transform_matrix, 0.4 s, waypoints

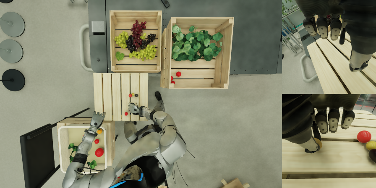R 122 -4 119, -20 19 -96, 67 74 0, 13, tips -22 79 138, -23 108 142, -20 81 88, -31 82 80, -48 89 77. L 213 188 253, -7 10 -99, 58 -80 -12, 54, tips 3 59 144, 2 129 144, 11 84 89, 24 88 82, 39 94 78. Camera 252 -172 987, -8 6 -99, -56 -83 0
right matrix: -0.714 0.670 -0.202 0.122 0.644 0.742 0.187 -0.004 0.275 0.004 -0.961 0.119; gripper: 0.013; thumb: -0.022 0.079 0.138; index: -0.023 0.108 0.142; middle: -0.020 0.081 0.088; ring: -0.031 0.082 0.080; little: -0.048 0.089 0.077
left matrix: 0.808 0.585 -0.069 0.213 0.589 -0.802 0.098 0.188 0.002 -0.120 -0.993 0.253; gripper: 0.054; thumb: 0.003 0.059 0.144; index: 0.002 0.129 0.144; middle: 0.011 0.084 0.089; ring: 0.024 0.088 0.082; little: 0.039 0.094 0.078

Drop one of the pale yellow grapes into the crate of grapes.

right matrix: -0.708 0.675 -0.208 0.120 0.648 0.738 0.191 -0.004 0.282 0.001 -0.959 0.170; gripper: 0.000
left matrix: 0.808 0.585 -0.069 0.213 0.589 -0.802 0.099 0.188 0.003 -0.121 -0.993 0.253; gripper: 0.057; thumb: 0.003 0.060 0.144
